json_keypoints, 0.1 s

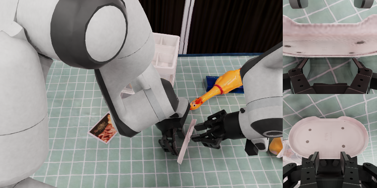R 332 -125 117, 26 69 -67, -93 36 0, 36. L 352 -74 20, -16 -42 -89, -94 35 0, 66. Camera -159 37 795, 69 2 -72, 4 -100 1
{"right": {"points": [300.4, -208.2, 198.3, 357.8, -135.2, 117.4, 305.6, -115.3, 117.6]}, "left": {"points": [370.9, -23.5, 127.1, 311.3, -59.3, 20.3, 391.7, -89.4, 20.0]}}

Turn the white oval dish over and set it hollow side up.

{"right": {"points": [306.9, -192.8, 211.6, 361.5, -127.3, 122.7, 309.5, -107.4, 122.9]}, "left": {"points": [374.9, -12.3, 136.2, 312.3, -55.8, 34.0, 392.8, -86.0, 33.7]}}
